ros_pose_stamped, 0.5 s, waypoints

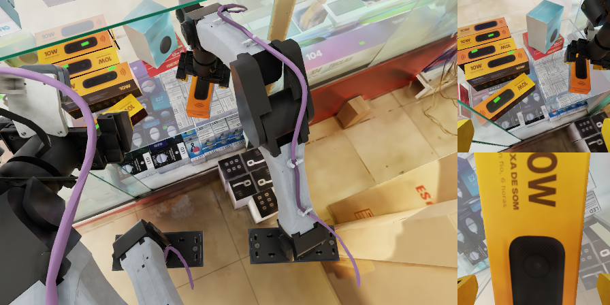R 448 48 529, 18 11 -98, -15 -98 -14, 86. L 190 206 798, 84 2 -54, 1 -100 -2, 93. Camera -1 -1 1137, 35 -2 -94, -4 -100 1
right_pose: {position: {x: 0.4476, y: 0.0476, z: 0.5292}, orientation: {x: -0.991, y: 0.081, z: -0.085, w: 0.063}}
right_gripper: {position: 0.0856}
left_pose: {position: {x: 0.1904, y: 0.2062, z: 0.7977}, orientation: {x: -0.877, y: 0.000, z: -0.480, w: 0.011}}
left_gripper: {position: 0.0930}

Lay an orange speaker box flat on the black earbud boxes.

right_pose: {position: {x: 0.4440, y: 0.0497, z: 0.5097}, orientation: {x: -0.993, y: 0.079, z: -0.085, w: 0.037}}
right_gripper: {position: 0.0440}
